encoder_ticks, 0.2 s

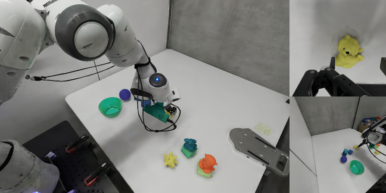R joints -7 49 7 -109 58 179 -69, 656 -56 79, 37 10 -92, -16 99 4, 77. Camera 169 -393 737, 50 54 -68, 72 -70 -2
1969,2608,2126,809,2704,4080,1259,77

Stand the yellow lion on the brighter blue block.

1970,2673,2148,854,2726,4157,1285,78
